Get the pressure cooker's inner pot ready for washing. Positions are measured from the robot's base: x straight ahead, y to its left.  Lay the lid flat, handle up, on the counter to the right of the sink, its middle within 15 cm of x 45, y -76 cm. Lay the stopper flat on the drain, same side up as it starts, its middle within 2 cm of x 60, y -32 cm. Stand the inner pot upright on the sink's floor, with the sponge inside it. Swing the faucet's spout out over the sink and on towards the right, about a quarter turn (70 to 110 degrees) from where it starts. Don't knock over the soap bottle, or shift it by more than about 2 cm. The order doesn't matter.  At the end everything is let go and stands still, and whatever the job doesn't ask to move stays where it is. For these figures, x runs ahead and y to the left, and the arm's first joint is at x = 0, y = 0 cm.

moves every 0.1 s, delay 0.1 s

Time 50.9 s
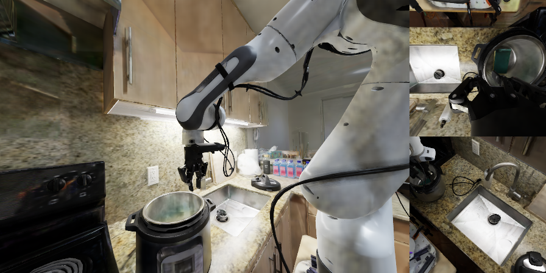C499 R492552372501600502429502430031e582448300

R501498497497498501500
R500499497497498501500
R500499496497499501500
R500499496497499501500
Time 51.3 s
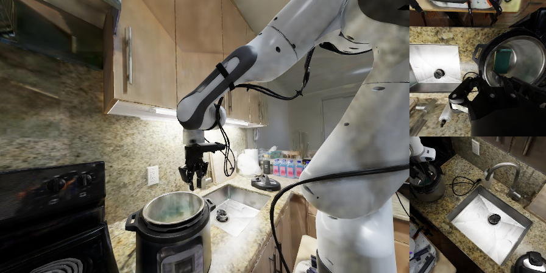C499 R493552372501600502429502429031e582448300

R499499496
R499499497
R499499498
R499499498
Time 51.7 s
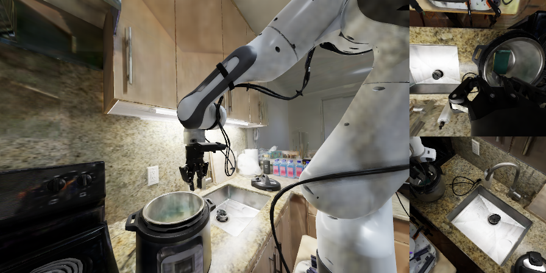C499 R493552371500600500430500429031e583448300

R498500499
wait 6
R500507501
R500514501
R500522502
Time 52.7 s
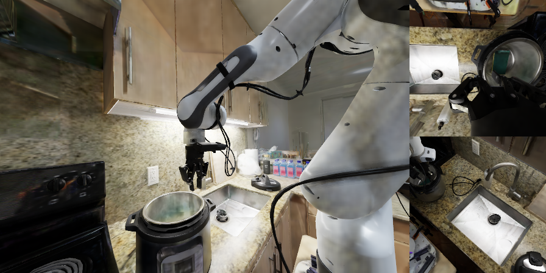C499 R493552371500600500430500428031e583448300

R499528502
R498530503
R497529503
R497524503
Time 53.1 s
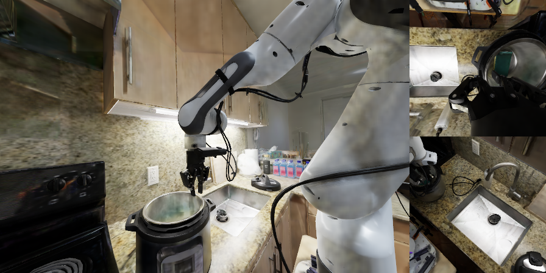C499 R494558371501600499430499429031e581448302

R496520502
R496514502
R496510502
R496507502
